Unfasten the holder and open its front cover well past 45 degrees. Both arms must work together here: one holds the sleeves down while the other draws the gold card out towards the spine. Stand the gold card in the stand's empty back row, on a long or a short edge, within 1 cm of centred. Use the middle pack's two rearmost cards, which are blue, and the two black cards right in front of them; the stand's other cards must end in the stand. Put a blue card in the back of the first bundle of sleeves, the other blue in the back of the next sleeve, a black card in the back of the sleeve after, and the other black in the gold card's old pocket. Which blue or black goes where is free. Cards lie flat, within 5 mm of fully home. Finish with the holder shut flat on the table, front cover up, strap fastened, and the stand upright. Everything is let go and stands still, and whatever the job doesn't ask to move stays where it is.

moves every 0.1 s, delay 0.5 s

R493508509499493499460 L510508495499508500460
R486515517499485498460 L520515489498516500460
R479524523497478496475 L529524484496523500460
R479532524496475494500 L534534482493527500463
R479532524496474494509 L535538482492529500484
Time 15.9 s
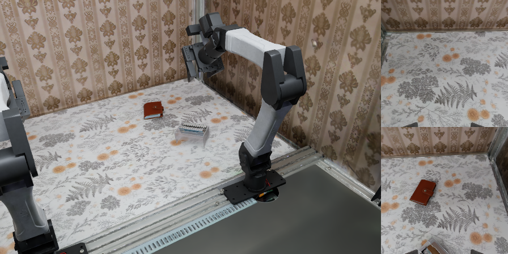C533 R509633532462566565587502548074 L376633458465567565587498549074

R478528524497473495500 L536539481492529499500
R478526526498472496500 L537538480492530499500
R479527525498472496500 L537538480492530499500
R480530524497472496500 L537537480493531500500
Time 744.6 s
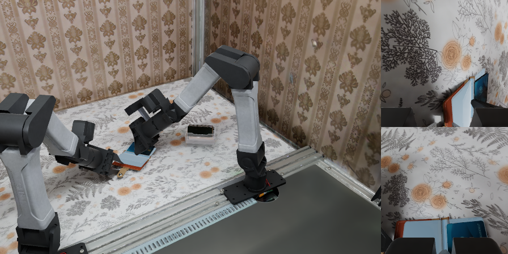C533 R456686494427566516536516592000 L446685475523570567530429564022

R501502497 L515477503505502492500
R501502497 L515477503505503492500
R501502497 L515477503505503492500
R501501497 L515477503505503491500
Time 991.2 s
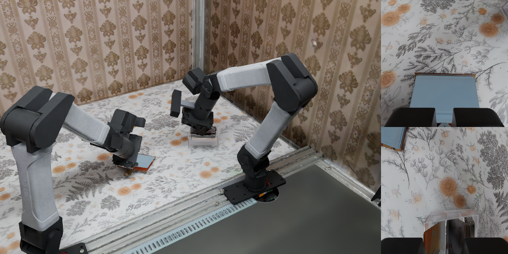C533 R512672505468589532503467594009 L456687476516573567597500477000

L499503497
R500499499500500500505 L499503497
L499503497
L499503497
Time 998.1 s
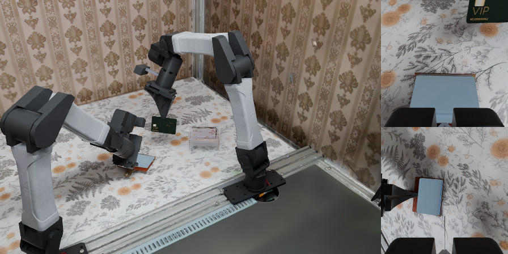C533 R478658505459586469514539591000 L456687476516573567597500477000

R485516492482503500500 L499503497
R490516492485502500500 L499503497
R493515493487501500500 L499503498
R495515494489501499500 L499503497
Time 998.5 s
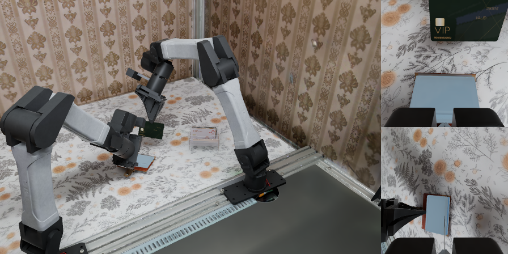C533 R468662506454577455515557581000 L456687476516573567597500477000

R498517494489501499500 L499503497
R500518494489500499500 L499503497
R501518494489500499500 L499503497
R502519495489500499500 L499503497
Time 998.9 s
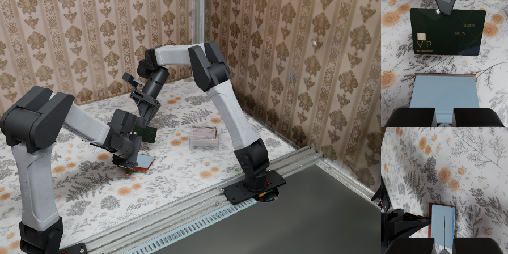C533 R463666505451569446515567572000 L456687476516573567597500477000

R503519497490500499500 L499503497
R503519498490500499500 L499503497
R503516499492501499500 L499503497
R504514500494501499500 L499503497
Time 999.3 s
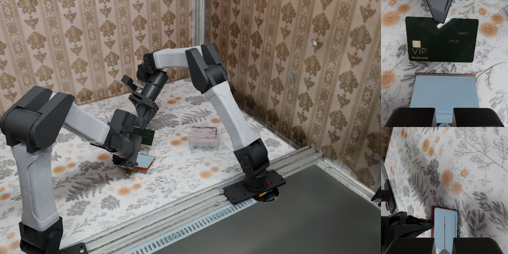C533 R461668504450564442515572568000 L456687476516573567597500477000

R504511500495501499500 L499503497
R505511500495501499500 L499503497
R505511500495501498500 L499503497
R505512501495501498500 L499503497
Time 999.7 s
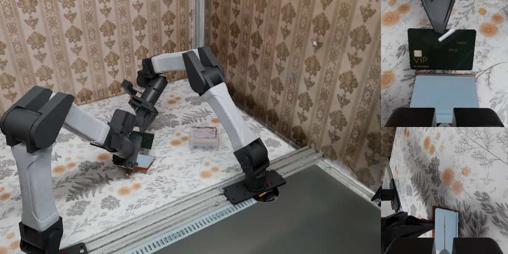C533 R461671503450560438514576563000 L456687476516573567597500477000

R505511500496501498500 L499503497
R504508499497500498500 L499503497
R502503498 L499503497
R501502497 L499503497
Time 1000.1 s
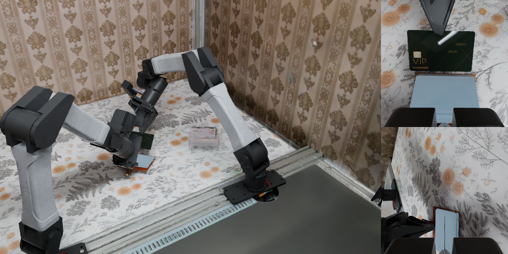C533 R460671502450559437514577562000 L456687476516573567597500477000

R501502499 L499503497
L499503498
L499503497
L499503497
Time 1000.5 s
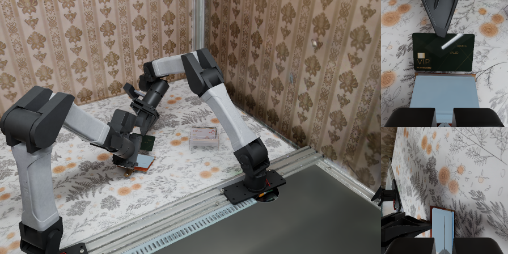C533 R462673503450558436515579560000 L456687476516573567597500477000

R501502499499501500500 L499503497
R501504499497501501500 L499503497
R502506500496501501500 L499503497
R501507501496502501500 L499503497
R502507501496502501500 L499503497
R502506501496502501500 L499503497
R501506501496501501500 L499503497
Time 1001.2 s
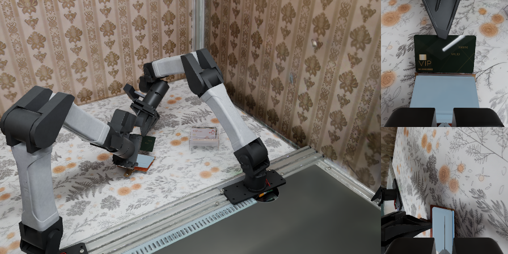C533 R462674503450557435515580558000 L456687476516573567597500477000

R501507501497501501500 L499503497
R501506500497500501500 L499503497
R500503501 L499503497
R500503501498500502500 L499503497
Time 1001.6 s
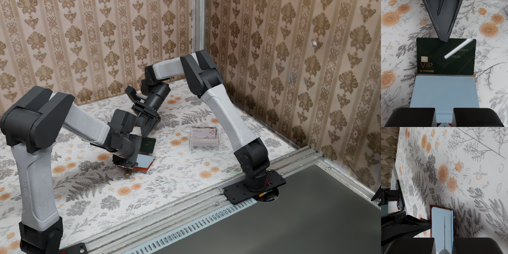C533 R462675503449554433515582555000 L456687476516573567597500477000

R499503502 L499503497
R499501503 L499503497
R499500503 L499503497
R499499503 L499503497
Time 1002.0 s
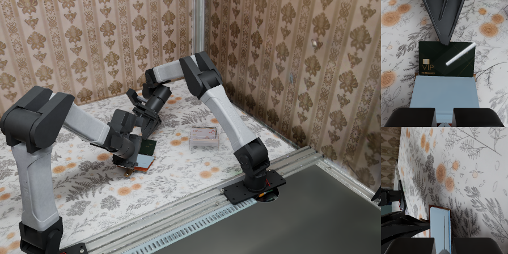C533 R463677502448552432516584552000 L456687476516573567597500477000

R499499503 L499503497
R499499503 L499503497
R499499503 L499503497
R499499502 L499503497
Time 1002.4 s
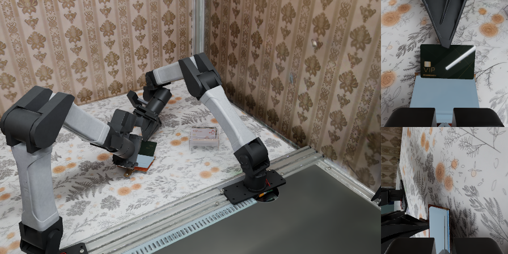C533 R463679502448550431515585550000 L456687476516573567597500477000

R499499502 L499503497
R499499501 L499503497
R499499501 L499503497
L499503497
L499503497
L499503497
L499503497
L499503497
R500501500 L499503498
R499502500 L499503497
R499503500 L499503497
R500503500 L499503497
R500504500 L499503497
R500505500 L499503497
R500506501 L499503497
R500507501 L499503497
R500508502 L499503497
R500507502 L499503497
R500508503 L499503497
R501508503 L499503497
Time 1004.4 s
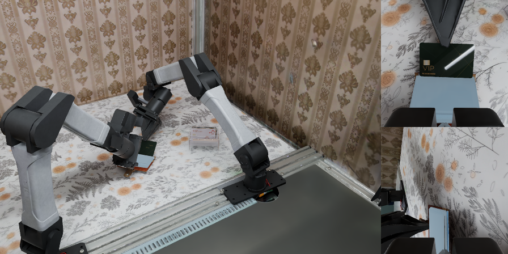C533 R463679503447550431514585550000 L456687476516573567597500477000

R501509503 L499503497
R501508502 L499503498
R501507501 L499503497
R501506501 L499503497
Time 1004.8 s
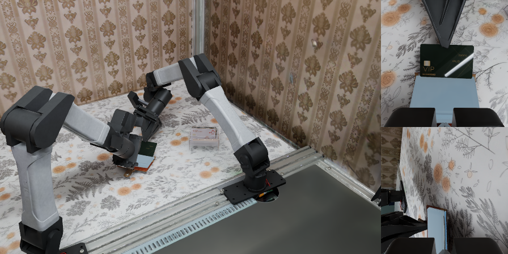C533 R463680503447549431515586549000 L456687476516573567597500477000

R501506501 L499503497
R501506501 L499503497
R501506501 L499503497
R501506501 L499503497
